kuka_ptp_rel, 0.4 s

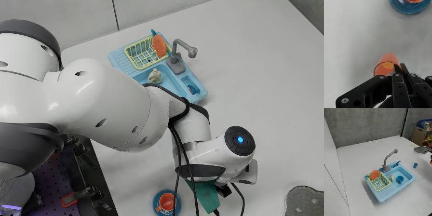R joints -22 39 -2 -109 -2 146 -26, 563 -250 127, -4 -1 -100, -10 100 0, 6. Camera 336 -362 984, 22 43 -87, 89 -45 0

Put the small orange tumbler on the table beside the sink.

PTP_REL {A1 -2.98, A2 5.47, A3 -0.09, A4 5.46, A5 0.07, A6 -0.11, A7 -2.99}
GRIP(0.3)
